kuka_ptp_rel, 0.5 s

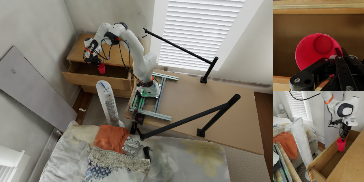R joints -19 43 1 -103 3 137 62, 578 -185 788, -13 7 -99, 98 14 -12, 5. Camera -160 864 2065, 15 -55 -82, -96 -27 0

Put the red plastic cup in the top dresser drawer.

PTP_REL {A1 -0.06, A2 7.29, A3 0.11, A4 3.91, A5 -0.07, A6 3.35, A7 -0.10}
GRIP(0.0)
